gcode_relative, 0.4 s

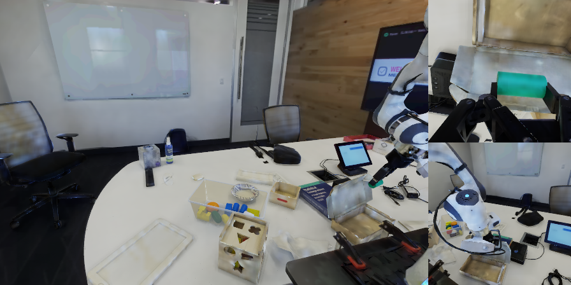R 388 -291 218, 34 9 -94, -28 96 -1, 61. Camera -148 615 679, 89 -28 -36, -30 -96 2

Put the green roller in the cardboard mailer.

G91 G1 X1.9 Y-2.9 Z-48.4 A0.0 B0.1 C0.5 S20.6
